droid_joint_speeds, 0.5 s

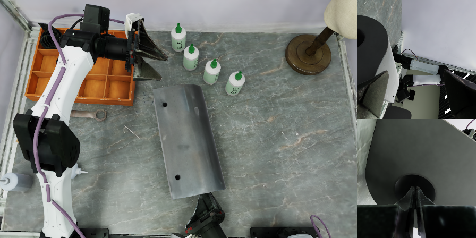R joints 97 89 16 28 63 -71, 137 -66 77, 83 43 -35, 11 49 87, 0. L joints -10 139 128 -52 75 -37, 462 53 220, -4 -97 -22, 14 -22 97, 84. Camera 116 2 866, 29 0 -96, -1 -100 0

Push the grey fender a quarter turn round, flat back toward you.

[-0.03, -0.12, -0.04, -0.11, 0.04, 0.03, 1.00, 0.00, 0.00, 0.00, 0.00, 0.00, 0.00, 0.00]
